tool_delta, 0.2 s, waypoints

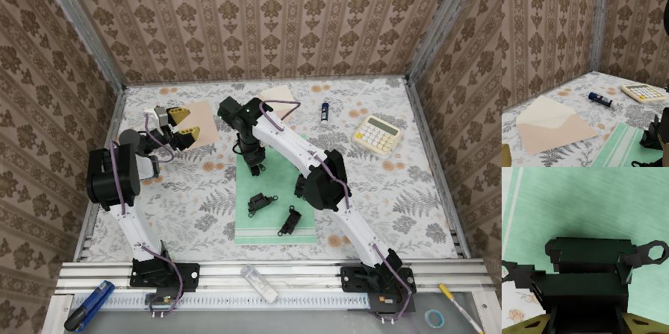R -42 845 502, -2 99 13, 38 13 -92, 31. L -222 753 572, 88 -11 46, 45 -11 -89, 77. Camera 943, -5 88 48, 100 5 0

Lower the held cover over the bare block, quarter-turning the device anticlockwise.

R500498495502499500469 L500500500500500500501
